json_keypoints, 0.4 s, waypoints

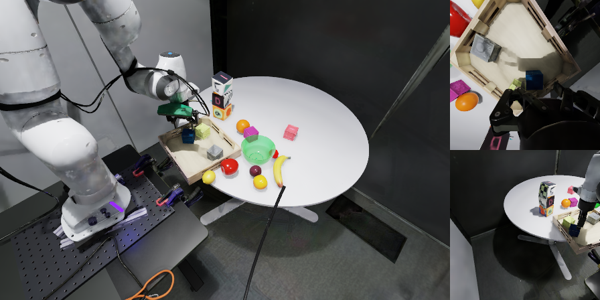R 416 119 98, 0 0 -100, -63 77 0, 77. Camera 55 -542 758, 46 48 -75, 73 -69 0
{"arm": {"points": [416.2, 118.7, 218.3, 446.7, 81.1, 98.2, 385.2, 156.6, 98.4]}}

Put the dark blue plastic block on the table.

{"arm": {"points": [425.7, 117.5, 154.2, 459.9, 82.0, 34.4, 393.0, 152.5, 33.9]}}
